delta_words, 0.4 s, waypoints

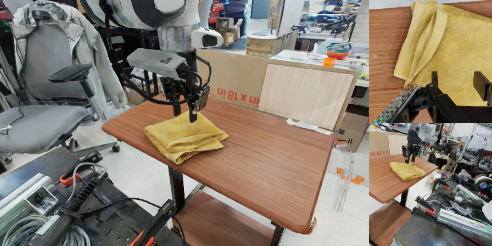R -16 275 473, 0 100 0, -76 0 65, 52. Camera 349, -3 53 84, 100 6 0

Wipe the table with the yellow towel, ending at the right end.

R left 3 down 31 away 3 tipaway 0 open 1
